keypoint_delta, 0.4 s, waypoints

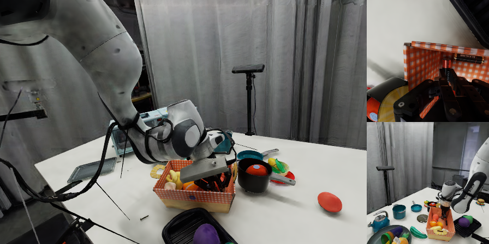R 61 432 475, 27 96 -4, -95 27 17, 14. Camera 471, -5 31 95, 99 15 0

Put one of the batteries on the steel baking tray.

R470373508472508497498498494
